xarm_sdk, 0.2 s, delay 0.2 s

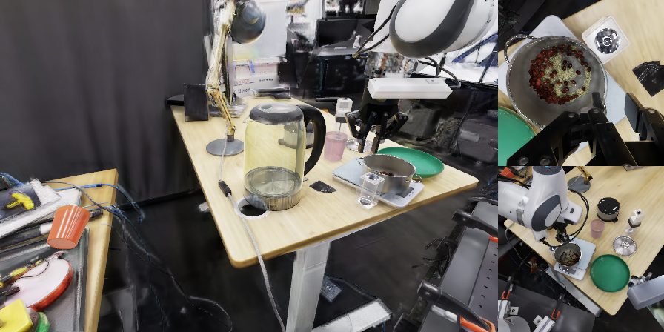R 422 -53 129, 0 0 -100, 72 69 0, 30. Camera 216 525 388, 65 -58 -49, -67 -74 -1
arm.set_servo_cartesian([421.6, -52.6, 128.8, -179.9, 0.1, 133.9])
arm.set_gripper_position(284)

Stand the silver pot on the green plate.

arm.set_servo_cartesian([420.0, -51.3, 120.0, -179.9, 0.0, 134.1])
arm.set_gripper_position(285)
